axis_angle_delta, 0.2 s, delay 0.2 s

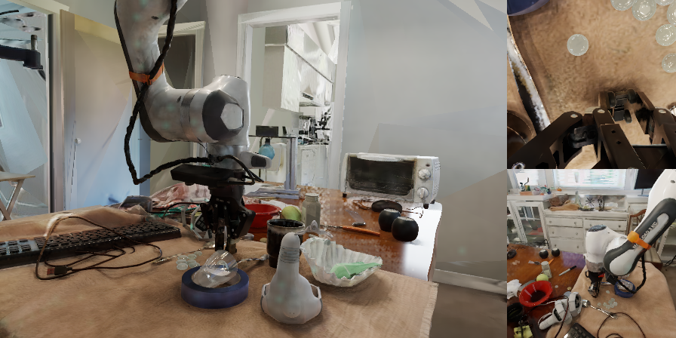R 585 155 27, 0 0 -100, -15 99 0, 26. Camera 159 -368 262, 69 72 -10, 73 -69 4

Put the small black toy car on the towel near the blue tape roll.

position: 0.0 -0.1 1.1; rotation: 0.01 -0.07 -1.00 1.3; gripper: 0.0
